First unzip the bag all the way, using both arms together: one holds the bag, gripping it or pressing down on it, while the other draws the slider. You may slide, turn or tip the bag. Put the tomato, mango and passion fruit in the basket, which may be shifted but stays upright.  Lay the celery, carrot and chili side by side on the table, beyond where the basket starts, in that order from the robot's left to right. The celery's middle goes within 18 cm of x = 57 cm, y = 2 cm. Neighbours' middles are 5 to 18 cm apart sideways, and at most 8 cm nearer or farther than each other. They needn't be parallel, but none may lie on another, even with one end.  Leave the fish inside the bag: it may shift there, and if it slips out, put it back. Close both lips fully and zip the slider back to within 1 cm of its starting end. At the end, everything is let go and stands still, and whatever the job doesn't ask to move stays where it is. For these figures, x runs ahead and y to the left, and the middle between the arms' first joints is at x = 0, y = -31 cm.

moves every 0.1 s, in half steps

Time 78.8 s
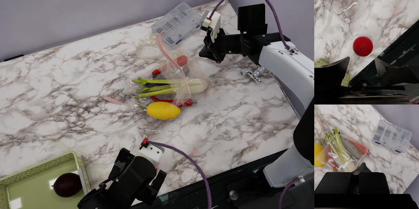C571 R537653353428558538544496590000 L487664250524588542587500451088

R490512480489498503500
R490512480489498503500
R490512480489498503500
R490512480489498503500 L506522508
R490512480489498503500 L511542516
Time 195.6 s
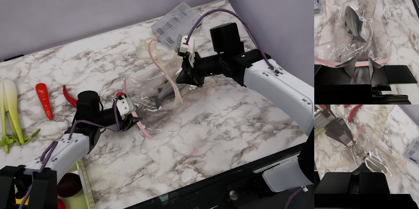C571 R515651324416553510519513597000 L483678305585538537541499409045

R429404487528498524500 L497504497
R427414491528504518500 L497504495
R432422496527510515500 L497502495
R439430505526518511500 L497502495
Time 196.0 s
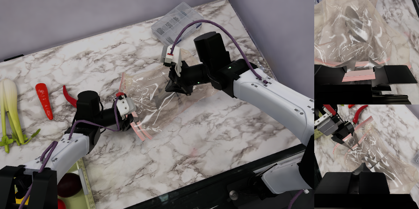C571 R506653317417555508518513598000 L483678305585538537541499409045

R445438513527526509500 L497502497
R451444520525530506500 L499502496
R453448527525532506500 L499504496
R460456531523532506500 L499502496
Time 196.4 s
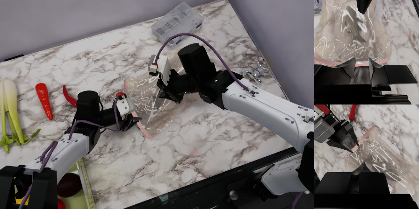C571 R500657314423561517528509596000 L483678305585538537541499409045

R467470529520532504500 L499502497
R478482528518528504500 L499502496
R485492527513524504500
R492502525509520503500 L487496475496500507500
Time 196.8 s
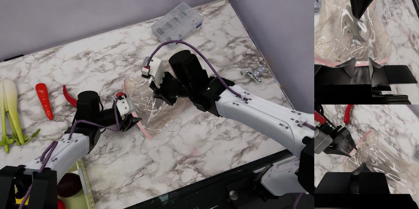C571 R496657315425561526536503593000 L483679305585538537541498409045

R496514524508518503500 L475492454493500515500
R499512521506516502500 L476486433491500522500
R501512522504514499500 L479476430493502527500
R504512518503512499500 L483478442496502526500
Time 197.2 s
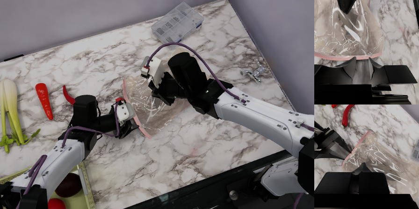C571 R495657316425559530539502592000 L480676297581547535541497409045

R507512517503510499500 L490490446494502523500
R505512516503510499500 L499504447491502520500
R508512515503510497500 L502508450492502518500
R508512515501508496500 L503504459494502517500
